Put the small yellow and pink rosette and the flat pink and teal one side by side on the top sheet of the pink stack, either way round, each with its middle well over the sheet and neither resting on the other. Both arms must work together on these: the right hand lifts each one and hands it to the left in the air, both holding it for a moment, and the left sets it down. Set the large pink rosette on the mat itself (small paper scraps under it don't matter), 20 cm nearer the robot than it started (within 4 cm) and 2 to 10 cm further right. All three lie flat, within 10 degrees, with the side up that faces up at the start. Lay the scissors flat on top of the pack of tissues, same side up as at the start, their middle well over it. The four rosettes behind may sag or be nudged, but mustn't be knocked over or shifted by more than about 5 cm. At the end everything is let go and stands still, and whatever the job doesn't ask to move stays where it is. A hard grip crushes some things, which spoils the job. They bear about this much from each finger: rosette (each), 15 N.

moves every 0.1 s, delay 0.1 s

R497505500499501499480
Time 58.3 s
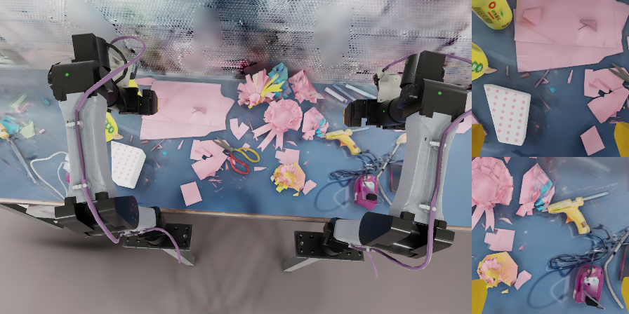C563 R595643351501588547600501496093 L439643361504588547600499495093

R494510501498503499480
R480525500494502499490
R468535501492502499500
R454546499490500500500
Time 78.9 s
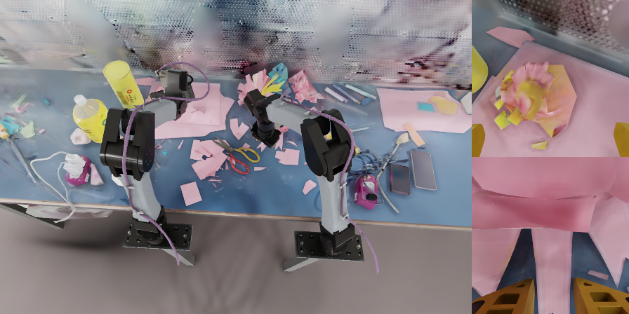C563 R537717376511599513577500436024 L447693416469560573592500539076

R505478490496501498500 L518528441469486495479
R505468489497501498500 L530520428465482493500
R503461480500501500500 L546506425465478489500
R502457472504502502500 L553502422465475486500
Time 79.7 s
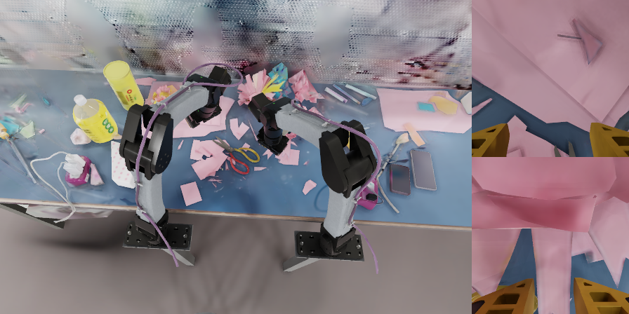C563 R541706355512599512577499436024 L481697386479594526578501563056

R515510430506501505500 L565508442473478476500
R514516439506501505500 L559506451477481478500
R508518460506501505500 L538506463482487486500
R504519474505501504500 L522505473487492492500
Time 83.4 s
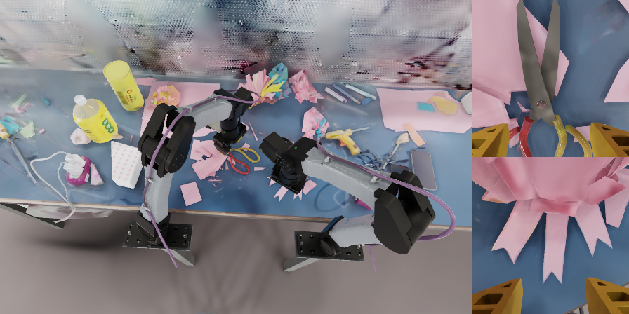C563 R550698332509598516585501448041 L504713369505600501564496577056

R525474566498454501500 L496519495498501501500
R529486571497451500500 L496513495
R529496572496448499500 L497509497
R528502572496448500487 L496507498
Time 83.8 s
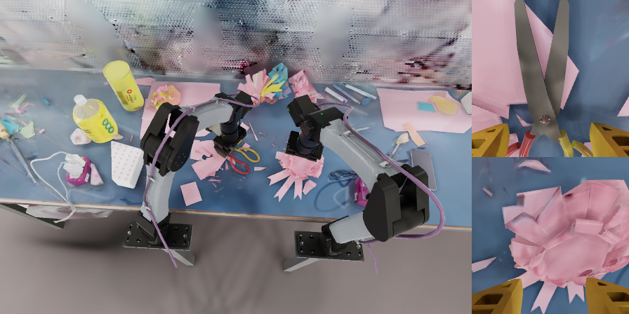C563 R563690355504598518598500480041 L503716368504600499564498576056

R528503572496448501487 L496507498
R528508572497450502494 L496507498
R528513571497451503500 L496507498
R527521563496457503500 L497506498
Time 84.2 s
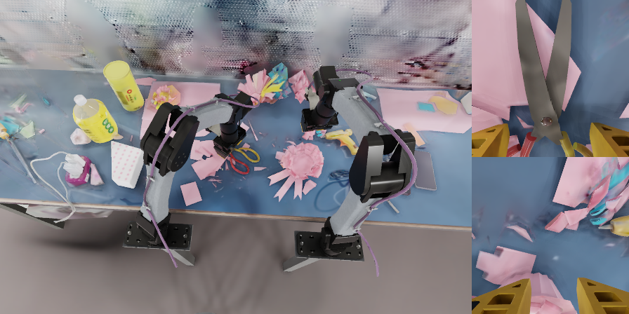C563 R577691384497598518596498526029 L503716368503600499564498576056

R525526558495462503500 L498505498
R518524544496473503500 L499504498
R512520533498482503500 L498504498
R504514514497489503500 L498504498
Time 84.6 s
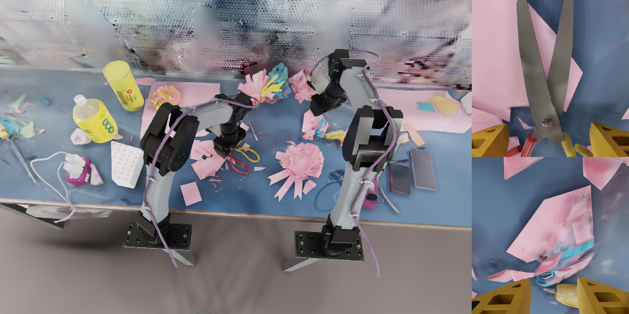C563 R585696399495598517588496548029 L503716368503600499564498576056

R499510505497493504500 L498504498
R497511501496495504500 L499504498
R497512500496497505500 L499504498
R498512501496498505500 L499504498
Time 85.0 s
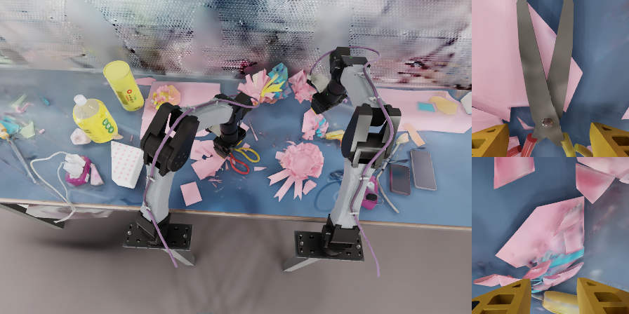C563 R585696400495598517586496551029 L503716368503600499564498576056

R498512501497498505500 L498504498
R499511500497499504500 L498504498
R499507499498499502500 L498504498
R499503499 L499504498
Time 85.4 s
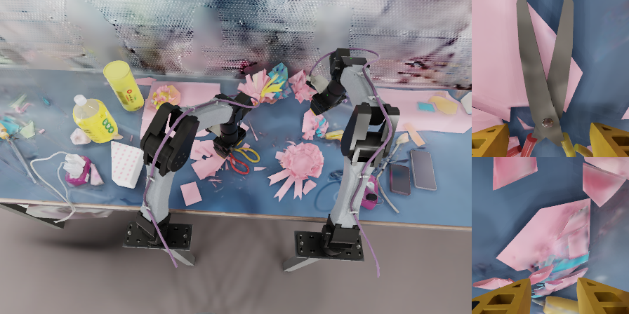C563 R585699400491599514585500552029 L503716368503600499564498576056

L499504498
L498504498
L498504498
L498504498
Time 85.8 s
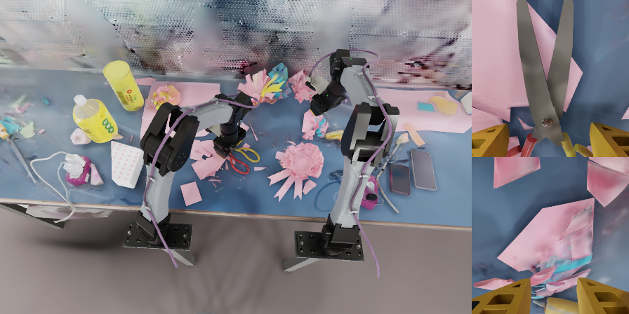C563 R585699400491599514585501553029 L503716368503600499564498576056

L499504498500501499460
L499504498500501499460
L499502499500501499464
L500500500500501500475
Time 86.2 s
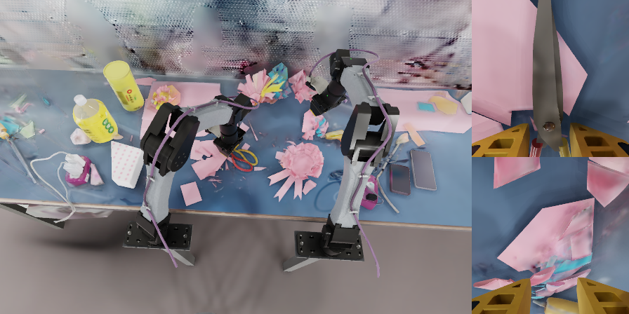C563 R585699400491599514585501553029 L503717367504600499565498576026

L499500500500501500476
L499500500500501500476
R500504506502501500500 L497496496498501501490
R500507511504501500500 L495492492497501502490
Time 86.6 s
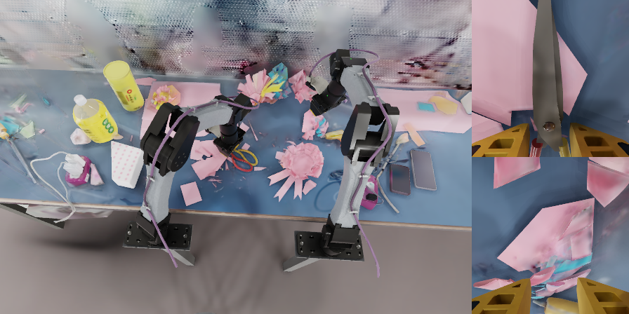C563 R585699400491599514585501553029 L503717367504600499565498576026

R499519513504501500500 L490481491496504502490
R499530514504501500500 L486471489496507502490
R498539510501501500500 L471461488497515502490
R498542505499501500500 L458451489499522501490
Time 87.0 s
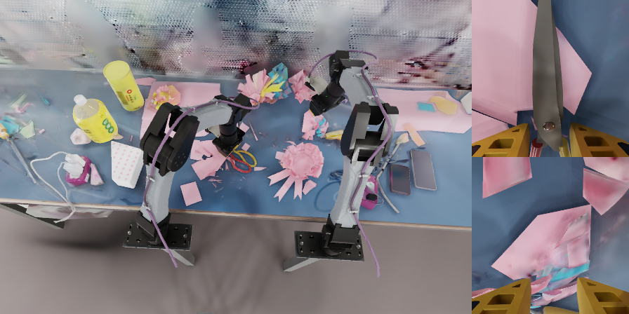C563 R585704402491598515585500553029 L500716365501600495570502571026

R498532502498502500500 L440447490501529499490
R498522499498502500500 L427449488502535499490
R498513501 L418458483501538500490
R499510501 L416465481500540501490
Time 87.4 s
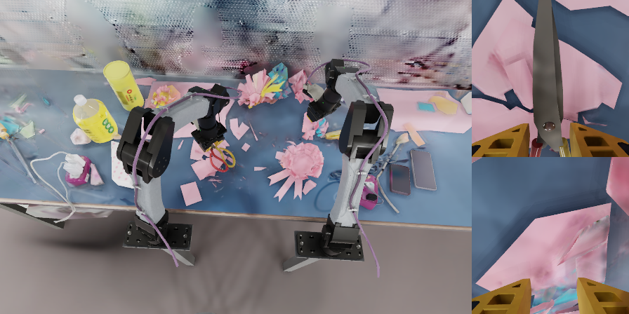C563 R585710401490599512585502552029 L479705365503600497586499551026

R498510501 L417470480500542501490
R498510501 L418472481501543501490
R499510501 L417476483503543501490
R498510501 L417478485504543502490
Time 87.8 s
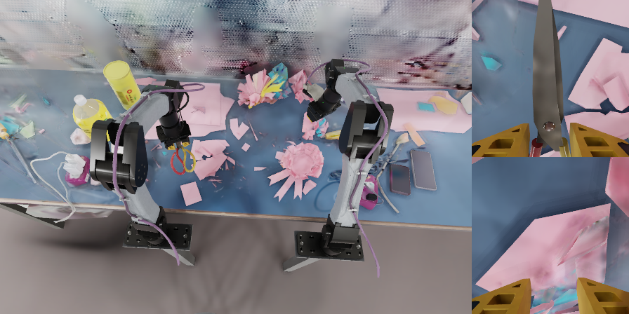C563 R585710401491599513585501552029 L452700362503600496598498520026

R499509500 L416485486505541503490
R499505500 L417489487505540504490
R499502501 L427495488504534505490
L436499493505528506490
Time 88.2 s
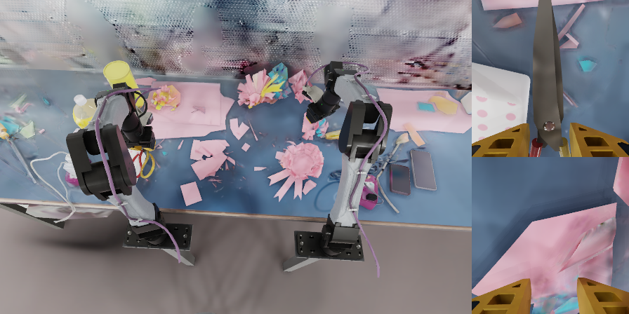C563 R585713401490599512586502551029 L424700358504600499600496491026

L457505498504519505490
L472510499502511504490
L487511497499506502490
L494507496498503501490
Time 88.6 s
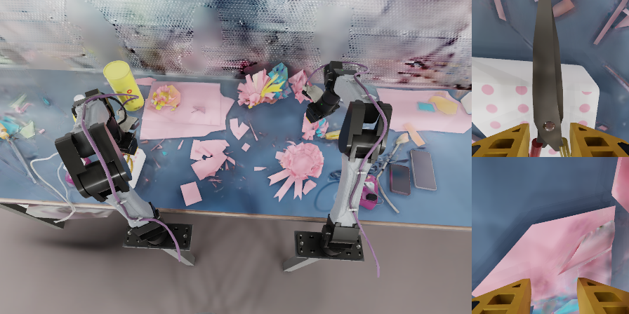C563 R584713402490599513586502551029 L414704357502600500597498476026

L495501498
L494497499
L494497499
L494497499
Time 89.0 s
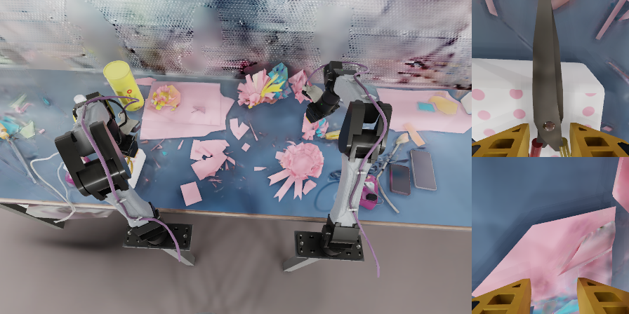C563 R584713402490599513586502551029 L414704357503600500597497475026

L494497499
L494497499500499503490
L495497500
L496497500
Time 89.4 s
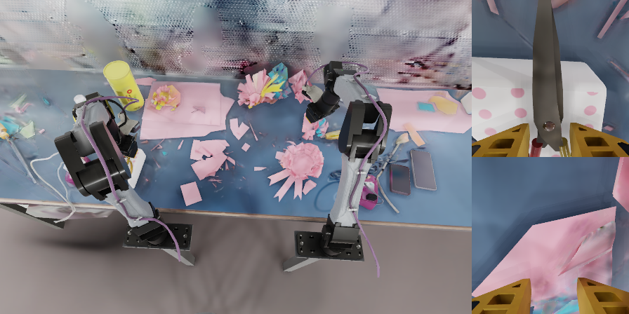C563 R584713402490599513586502551029 L414704356502600499597498475026

L497497501
L498497501
L498497501
L499497502
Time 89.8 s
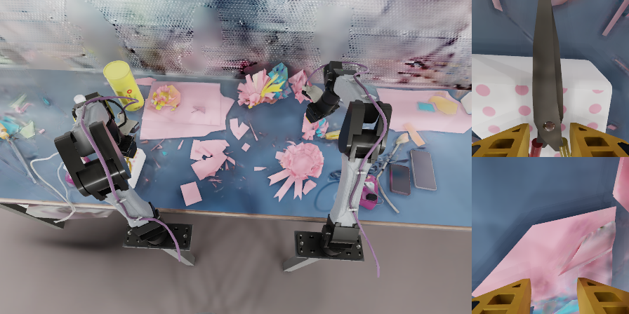C563 R584713402491599513586501551029 L413704356501600499597499476026

L499497502
L500497502
L500497502
L500497502
L500497502
L500497502
L499497502
R500500499500500500478 L499497502501500500521
R500500499500500500478 L500497502501500500521
R500500499500500500490 L500498501501500500518
